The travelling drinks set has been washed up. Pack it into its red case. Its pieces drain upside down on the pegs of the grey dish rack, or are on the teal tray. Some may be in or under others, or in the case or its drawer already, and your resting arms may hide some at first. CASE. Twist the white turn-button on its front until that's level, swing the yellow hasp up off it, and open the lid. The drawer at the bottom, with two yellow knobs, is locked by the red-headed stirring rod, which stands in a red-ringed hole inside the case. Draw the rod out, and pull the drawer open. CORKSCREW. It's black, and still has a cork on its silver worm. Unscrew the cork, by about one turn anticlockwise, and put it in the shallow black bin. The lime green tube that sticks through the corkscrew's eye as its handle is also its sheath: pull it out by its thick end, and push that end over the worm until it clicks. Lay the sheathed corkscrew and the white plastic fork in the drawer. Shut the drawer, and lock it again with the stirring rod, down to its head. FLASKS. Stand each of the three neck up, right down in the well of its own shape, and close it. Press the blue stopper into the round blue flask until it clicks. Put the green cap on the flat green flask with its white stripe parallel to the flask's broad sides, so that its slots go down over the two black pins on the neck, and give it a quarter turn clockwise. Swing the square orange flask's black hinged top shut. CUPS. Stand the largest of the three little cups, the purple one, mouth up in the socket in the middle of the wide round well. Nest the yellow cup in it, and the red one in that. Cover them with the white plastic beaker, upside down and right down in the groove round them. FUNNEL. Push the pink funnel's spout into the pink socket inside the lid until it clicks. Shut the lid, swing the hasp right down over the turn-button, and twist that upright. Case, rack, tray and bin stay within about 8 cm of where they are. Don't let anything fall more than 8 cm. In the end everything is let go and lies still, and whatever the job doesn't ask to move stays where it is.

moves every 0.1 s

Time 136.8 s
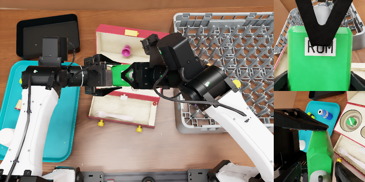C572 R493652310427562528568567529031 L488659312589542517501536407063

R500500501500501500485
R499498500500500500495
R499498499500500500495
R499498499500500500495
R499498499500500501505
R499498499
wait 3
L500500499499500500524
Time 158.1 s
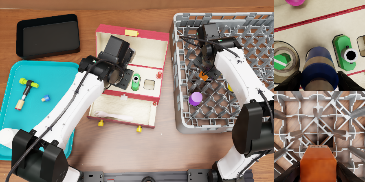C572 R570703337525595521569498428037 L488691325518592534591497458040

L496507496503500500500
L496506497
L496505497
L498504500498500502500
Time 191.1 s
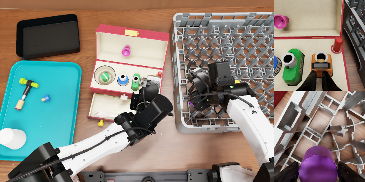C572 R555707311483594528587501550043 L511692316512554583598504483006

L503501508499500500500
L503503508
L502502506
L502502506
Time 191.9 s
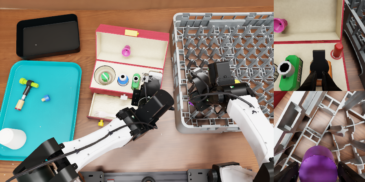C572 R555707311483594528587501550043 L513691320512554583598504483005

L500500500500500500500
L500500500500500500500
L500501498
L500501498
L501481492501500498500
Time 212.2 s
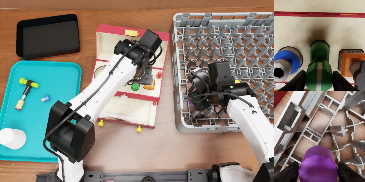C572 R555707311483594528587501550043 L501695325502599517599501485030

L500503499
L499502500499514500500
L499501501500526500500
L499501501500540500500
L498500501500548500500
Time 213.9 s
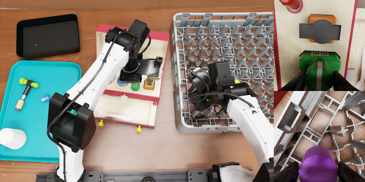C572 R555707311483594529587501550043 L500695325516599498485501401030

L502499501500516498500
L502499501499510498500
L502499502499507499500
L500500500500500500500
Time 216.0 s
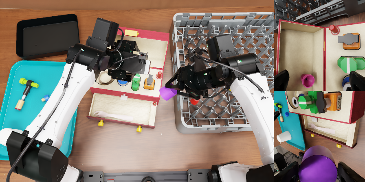C572 R525672307430571503568569476043 L500671330560573534486551415069

R450443485447520537500 L497449461537523466500
R455440485445516536500 L494454450540525471500
R464449486448512529500 L491463434543526477500
R472459486452509524500 L490470425545527481500
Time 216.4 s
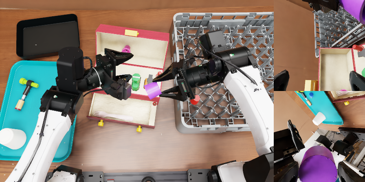C572 R514661303411545489539560431043 L496657317585528545494589455069

R482470490467505516500 L493485422541526488500
R489477494481502511500 L496496425538524493500
R493484497490500508500 L509502452525518497500
R495487498495500506500 L519502478513512499500
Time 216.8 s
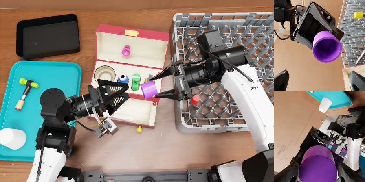C572 R511657302408535485532548418043 L495653297595503532498600497069

R495487498497499506500 L516501496505506500500
R495488497499499505500 L508503500
R496490498500499504500 L502502503
R497492499501499503500 L501501502
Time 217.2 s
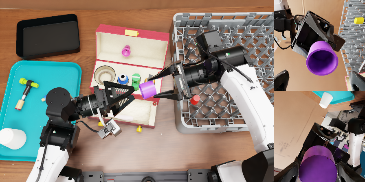C572 R510655301407531483530546416043 L498654296596502528498600499069

R499494500 L501501502
R499496501 L501501502
L501501502
L500501502
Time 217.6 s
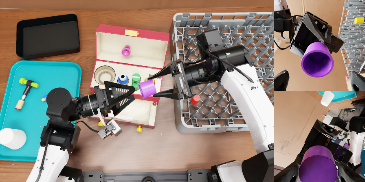C572 R510654302406530483530547417043 L498654296596502528498600499069

L500501502
hold
L503500501499500499500
L506498501498501498500
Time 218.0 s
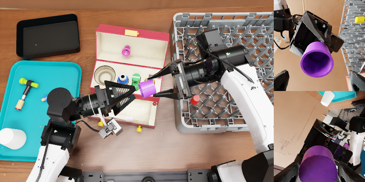C572 R510654302406530483530547417043 L499654297596502528498600500069

L506499502497501498500
L506499503496500497500
L507498502496500497500
L507499502496500498500
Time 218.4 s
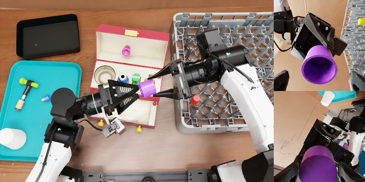C572 R510654302406530483530548417043 L501653297596500527500600500069

L506500503496500498500
L507499504497499499500
L506499503497499499500
L507498504
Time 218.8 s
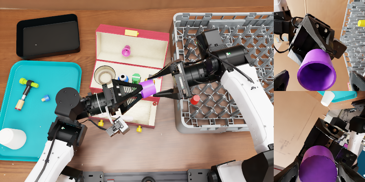C572 R510654302406530483530548417043 L504654297596500527501600498069

L507497505500499499500
L506496505
L503495504
L501494503
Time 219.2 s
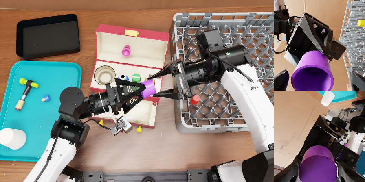C572 R510654302406530483530548417043 L505655298596500527501600498069

L501493502
L501493501
L501493501
L500493501
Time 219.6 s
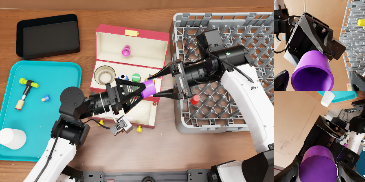C572 R510654302406530484530548417043 L506655298596500528501600498069

L500493501
L500494501
L500496500
hold
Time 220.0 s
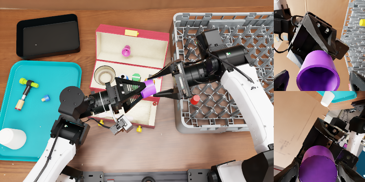C572 R510654302406530484530548417043 L506653299596499528502600498069

hold
hold
L500499500500500501470
L500500500500500501470
L500500500500500501485
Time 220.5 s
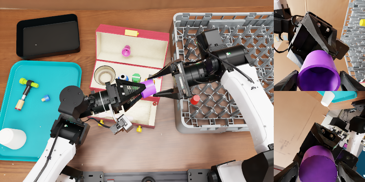C572 R510654302406530484530548417043 L506653299596499528501600498046

L500500500501500500495
L500500500501500500494
L500501500501500500494
L500500500501500500504
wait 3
R501501499500500500524
R501501499500500500524
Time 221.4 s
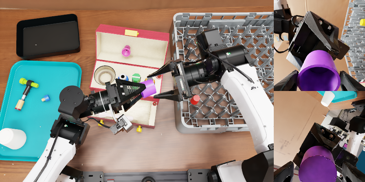C572 R510654302406530484530548418059 L506653299596499528501600499046

R501501500500500500513
R501501500
R500501499
R500501500
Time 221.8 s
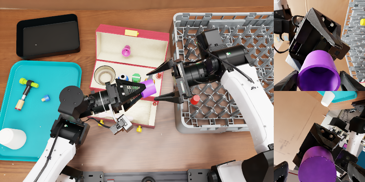C572 R510654302406530484530548418066 L506653299596499528501600499046

R500501500
R500501499
R510499503500501500500 L484504491
R519498507501502500500 L468507483498501501500
R526510517512501495500 L460503491488497499500
R528522526525500490500 L464498502477496496500
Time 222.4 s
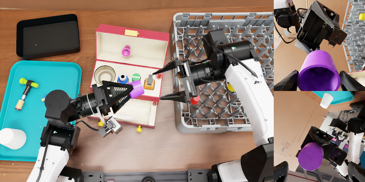C572 R515656303407533485530548418066 L496653298594500533502600495046

R538538529533497481500 L478507526460490493500
R547548530536496474500 L489509544450485491500
R557555531536494470500 L494512551447480491500
R563558528533492467500 L494516553446476492500
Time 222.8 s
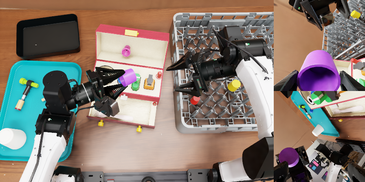C572 R529667313417556500545566439066 L492658311589516543511584446046

R569557523528489465500 L492517548448473492500
R572555520526487463500 L490519546449470493500
R576549516523485462500 L486525541450467495500
R579545512520484461500 L484527539451465496500
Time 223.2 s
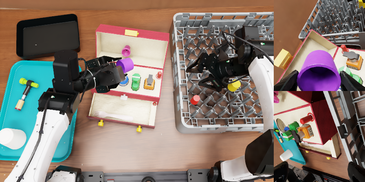C572 R547679320437577511568561460066 L490665323578538550530548418046

R582541507515482461500 L481530533453462498500
R584539503511482460500 L479531529455460500500
R585534498506481460500 L475531522457457503500
R586530494502481460500 L473531519460455505500
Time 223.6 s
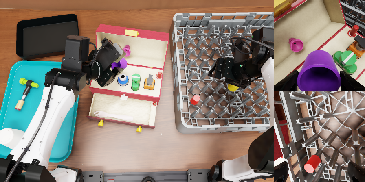C572 R574690323471594519593532483066 L484679331553571546564501423046

R575528491499482465500 L470529513463453509500
R563526490497483470500 L467528509465452512500
R542526492496488479500 L466527504471453515500
R528526497497492486500 L466527503476455517500
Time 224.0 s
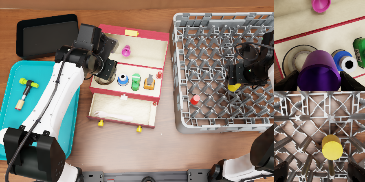C572 R591696323495598519600506498066 L475689332523593529591490461046

R516520496497496492500 L475528502486467513500
R511514493496499496500 L484529505494479509500
R508509493496500498500 L490519502499488505500
R507508494497501498500 L493514496498494503500
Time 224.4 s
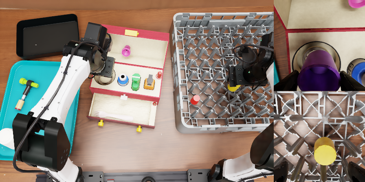C572 R593698323498598518600502502066 L471695334509596527598496481046

R506508494497501498500 L495512492496496502500
R506507494497501499500 L497509494497498502500
R505506495 L497509494497498502500
R503504497 L498509494497498502500
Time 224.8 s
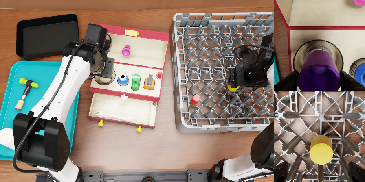C572 R594700322499599516600501501066 L471696334508596526598497483046

R500503498 L498508494497499501500
L499505496
L499503498
L500502499
